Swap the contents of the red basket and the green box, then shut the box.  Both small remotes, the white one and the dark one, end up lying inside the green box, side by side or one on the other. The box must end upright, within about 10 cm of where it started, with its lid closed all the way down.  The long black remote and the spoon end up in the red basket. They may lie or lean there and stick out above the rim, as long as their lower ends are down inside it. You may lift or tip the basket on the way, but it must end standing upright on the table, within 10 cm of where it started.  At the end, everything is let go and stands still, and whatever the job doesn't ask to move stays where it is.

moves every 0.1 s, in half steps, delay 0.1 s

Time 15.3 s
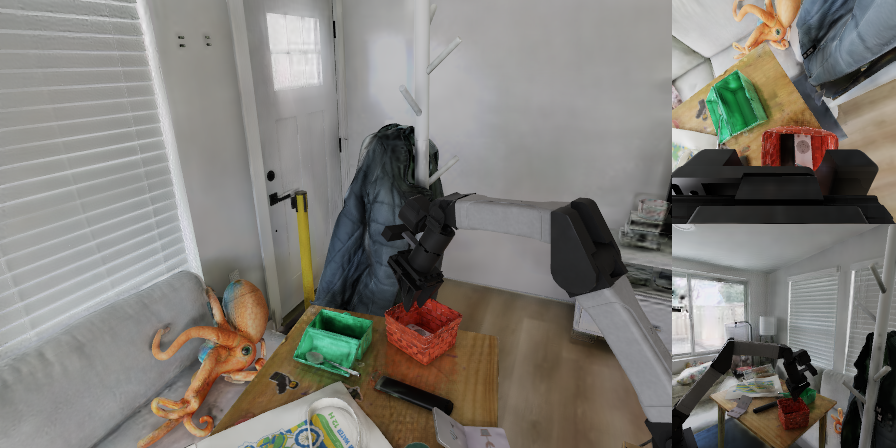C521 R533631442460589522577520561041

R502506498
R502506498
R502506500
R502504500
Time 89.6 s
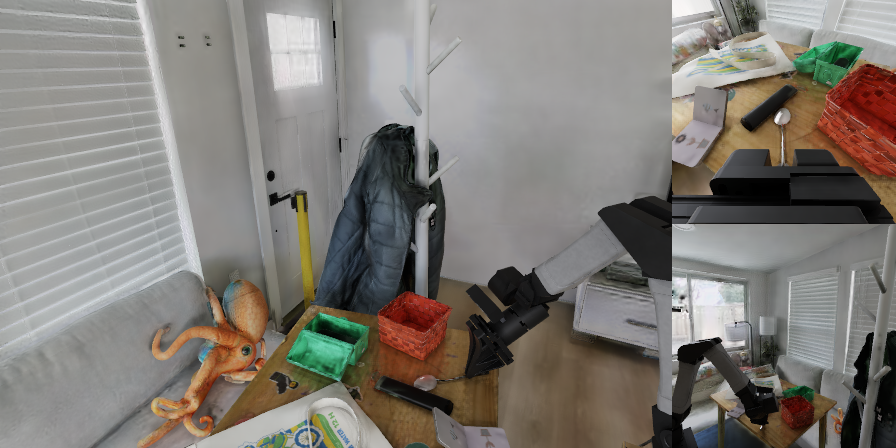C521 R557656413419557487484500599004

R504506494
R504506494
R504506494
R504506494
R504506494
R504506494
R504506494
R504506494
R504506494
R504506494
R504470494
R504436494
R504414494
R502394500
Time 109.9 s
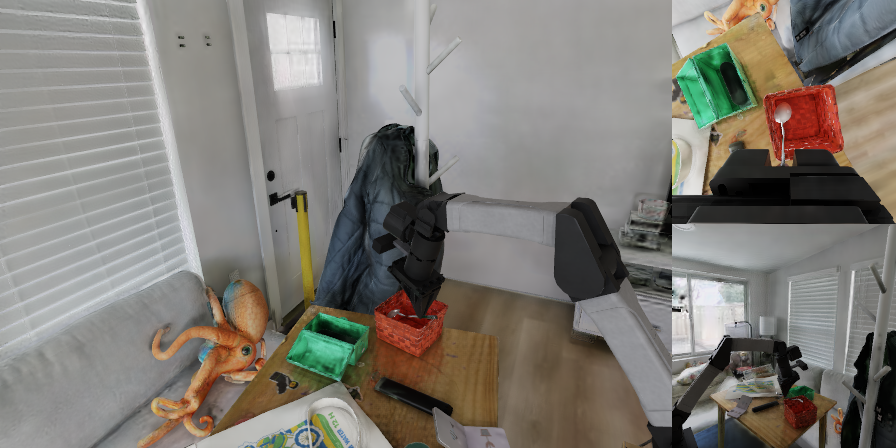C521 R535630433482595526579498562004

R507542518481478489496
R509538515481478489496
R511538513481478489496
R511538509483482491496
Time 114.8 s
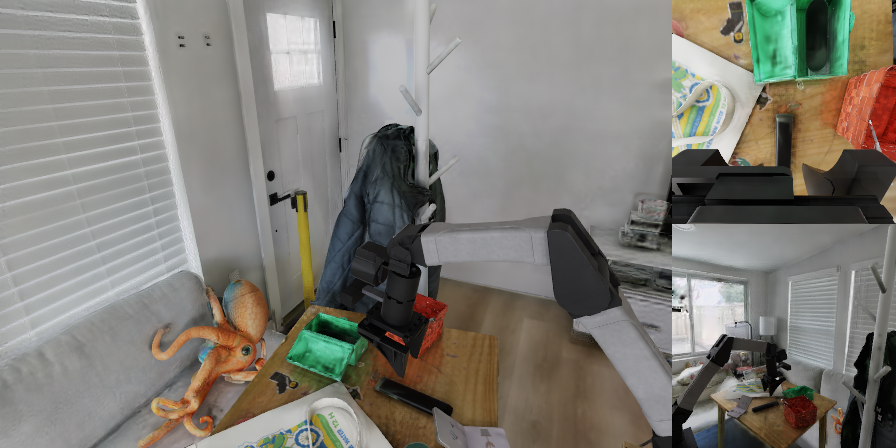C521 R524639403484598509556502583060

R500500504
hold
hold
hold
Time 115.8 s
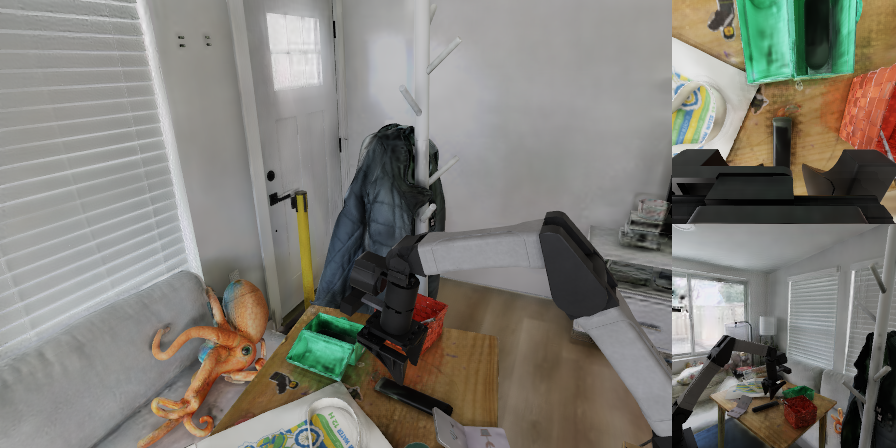C521 R524645403486598509557500582060

R485552511
R485538509502500506500
R487530509502500506500
R488526507
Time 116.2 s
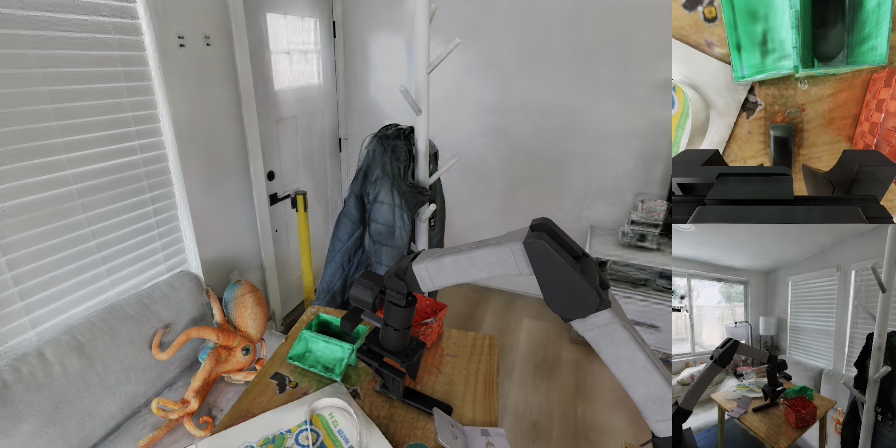C521 R523654404485598510557500582060

R492526504
R494518504
R494510504
R494504502
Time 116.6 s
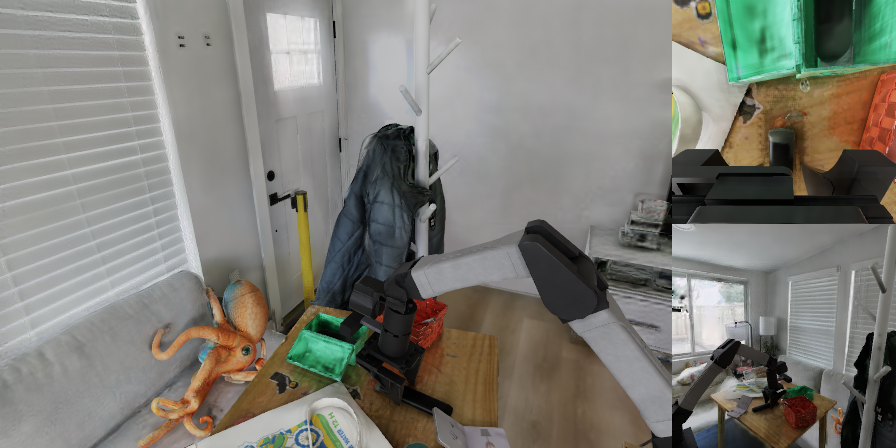C521 R522657404485598510557500582060

R496502502
R498502502
hold
hold
R500502500500500500462
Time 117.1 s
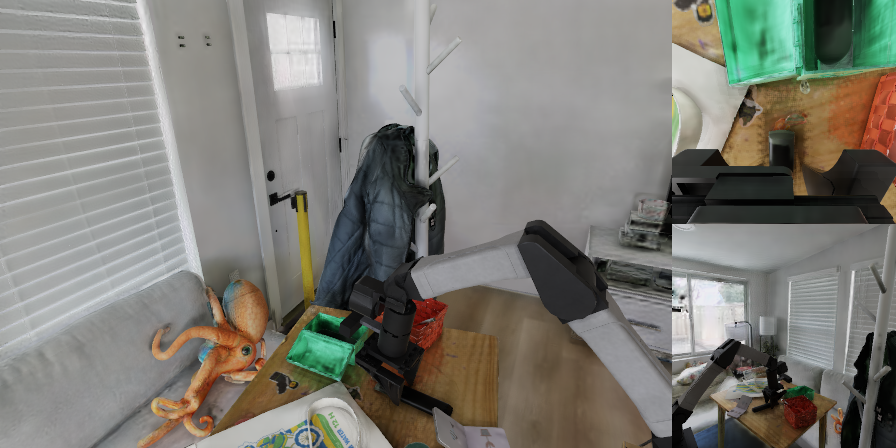C521 R522657404484598510557501582060

R500502500500500500462
R500502500500500500476
R500502500500500500489
R500502502500500500489
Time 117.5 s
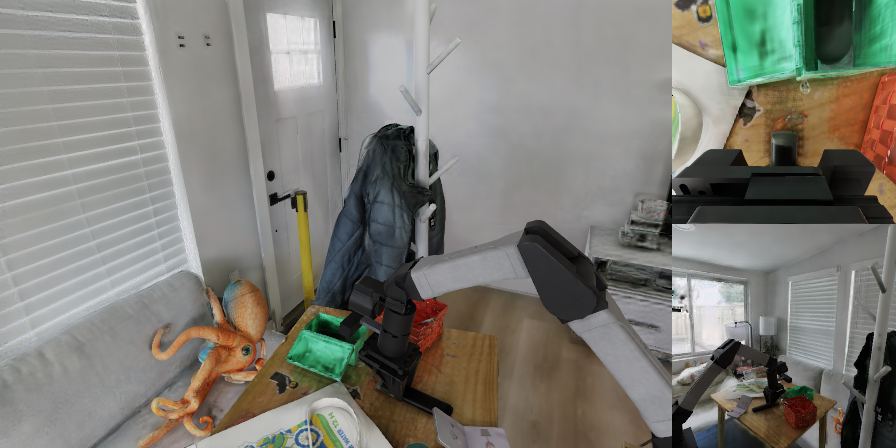C521 R522657404484598510557501582034

R500502502500500500489
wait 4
R502432500502500502490
R504364498
R506330498504500506490
R506314498507500510490
R521324491506500508490
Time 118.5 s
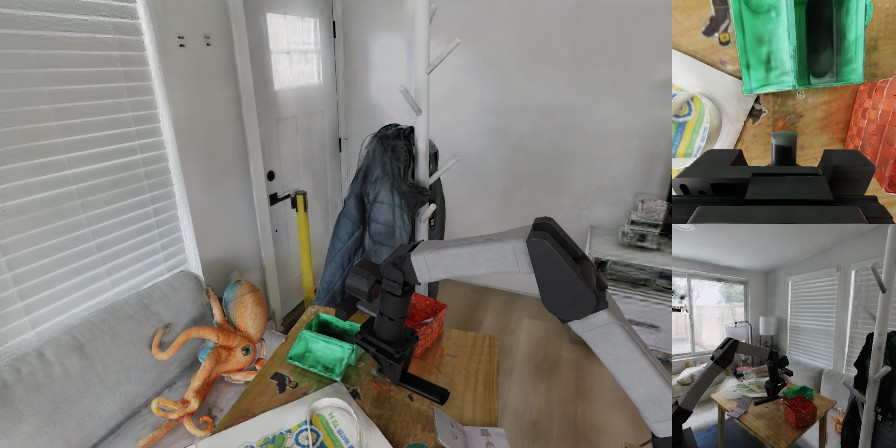C521 R519646406482598511557501582034

R533326484504500504490
R533330508511502511490
R532338532515506517490
R532360570522510525490
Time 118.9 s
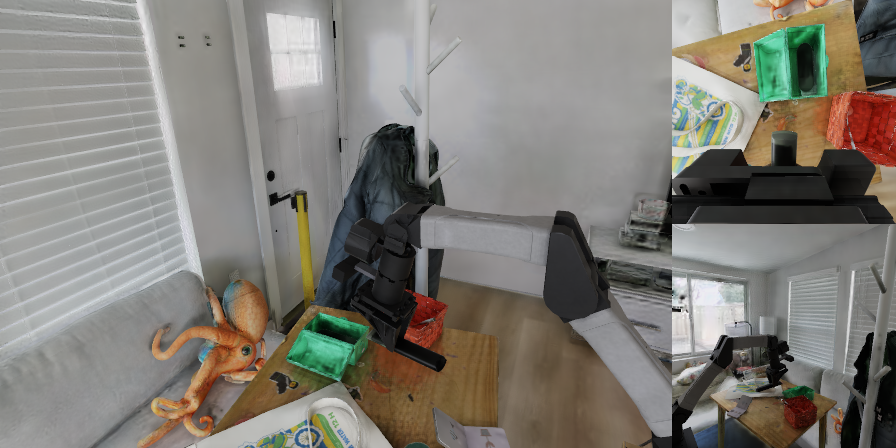C521 R518626408477596515558501581034

R530370598528512530490
R523382615532510532490
R513382621536508536490
R508400624539504540490
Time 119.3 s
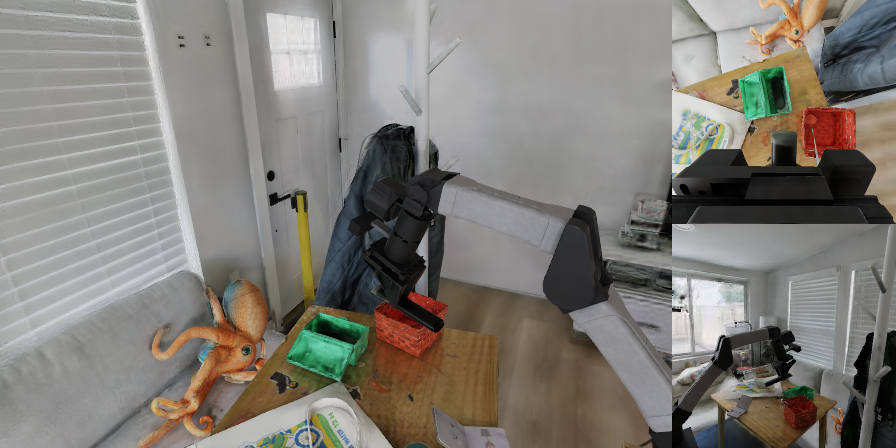C521 R523609427465588531567501574034

R509436622536500538490
R523462619532496532490
R529444616536492536490
R521414607543488541490
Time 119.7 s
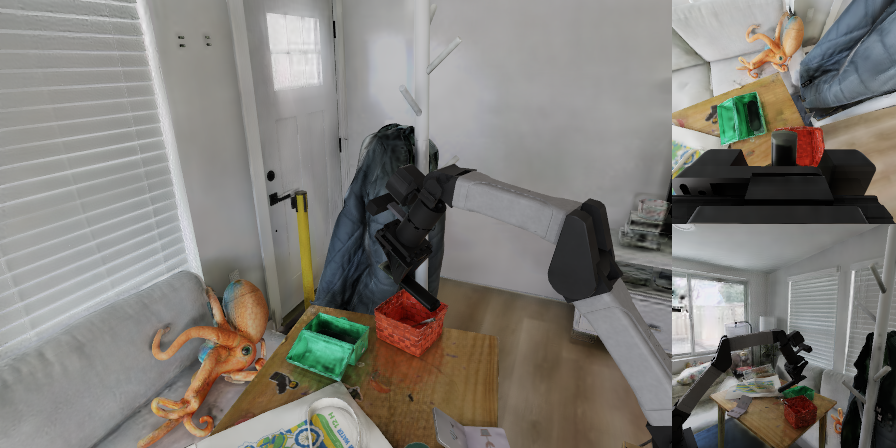C521 R528614445461583539571501570034

R512398591545486543490
R493440555540484536490
R479494523534484528490
R474494504525486520490
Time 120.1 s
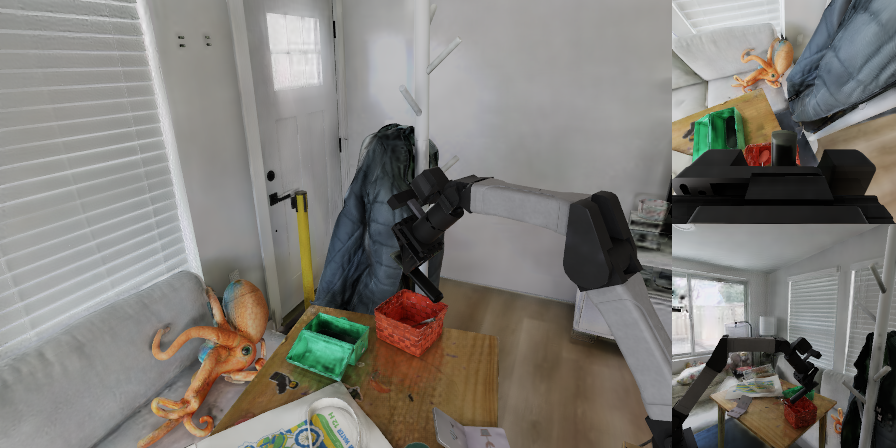C521 R535620459452573548572502569034

R466464502523486519490
R464422508525488518490
R468418506523488517490
R478428495519490513490
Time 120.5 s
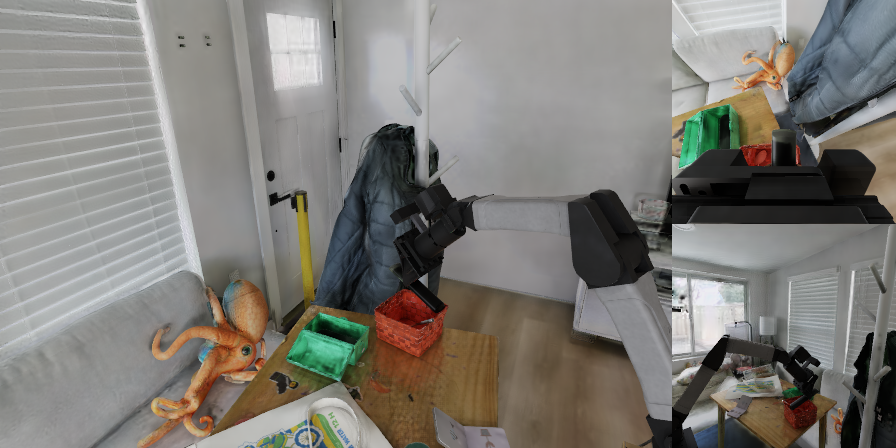C521 R534624460449571549571502570034

R481430491515490511490
R483434489515492509490
R487444491510494507490
R492462495508496505490
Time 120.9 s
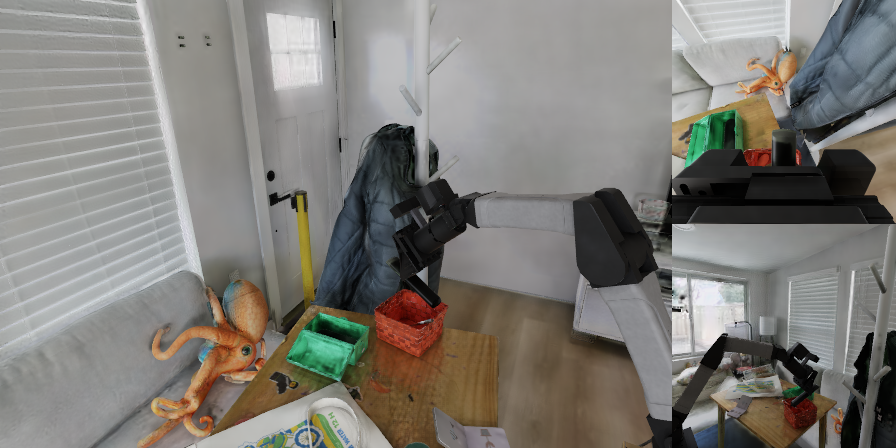C521 R532617459444565551568500573034

R498486500
R502508504
R504516502
R504516502
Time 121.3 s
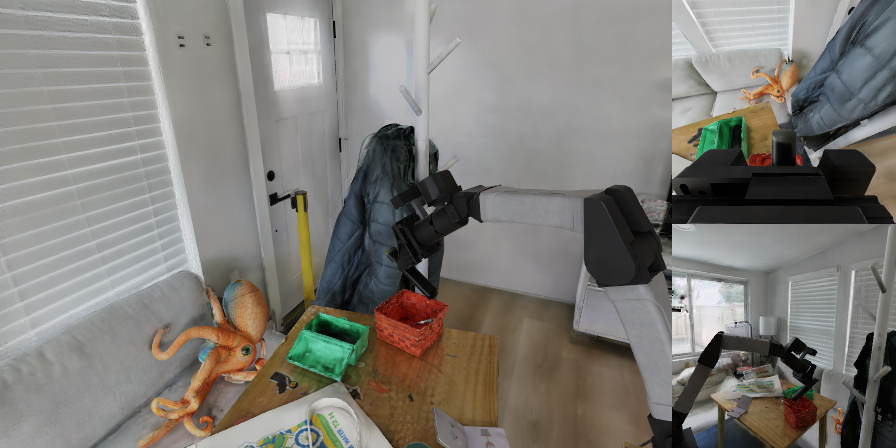C521 R531614459442563552567500574034

R504516502
R504514502
R504514502
R504514502
R502514500
R502514500
R502514500
R502512500
R502512500
R502512500
R502512500
R502512500
R500510498
R502506498
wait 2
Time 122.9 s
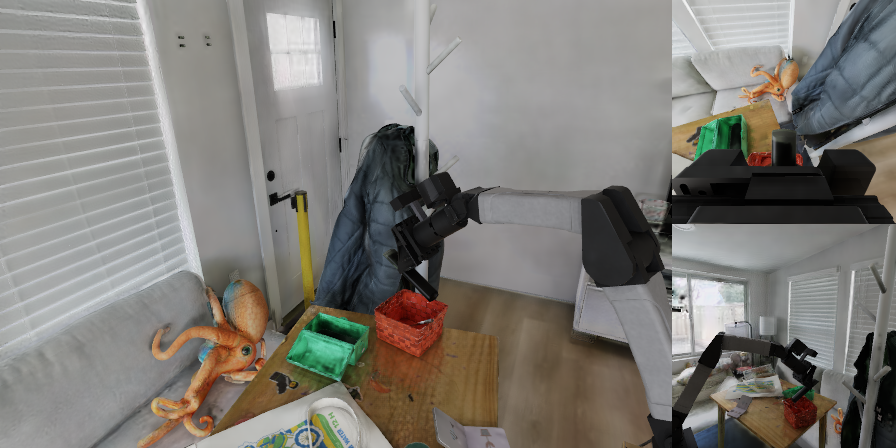C521 R531615459443564552567500574034

hold
R500528500
R500556500
R500596502
R496608506
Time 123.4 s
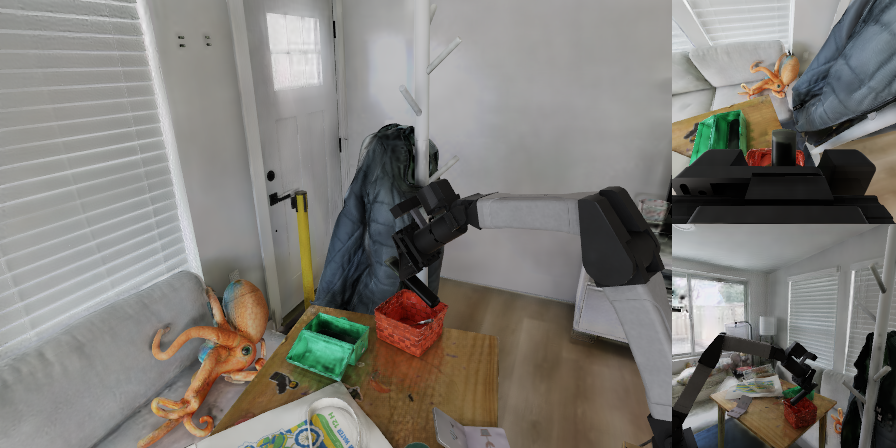C521 R532625457445568549567501574034

R489582517510500507490
R483556523513500509490
R482530525515500511490
R482514525517500511490
